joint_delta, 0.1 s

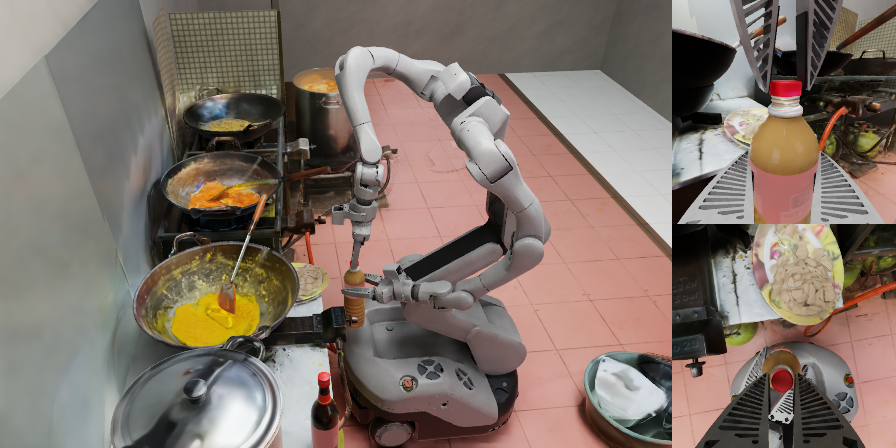R joints 68 5 -136 -124 -152 26 -33, 308 17 163, 10 -3 -99, -17 -99 1, 32. L joints 90 11 14 -84 6 -33 -14, 316 10 57, 79 -55 -25, -57 -82 0, 83. Camera 534 1568 1382, -9 -82 -56, -99 11 0

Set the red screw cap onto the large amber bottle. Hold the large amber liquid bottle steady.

R499499500500499501499505 L501500500500500495500460
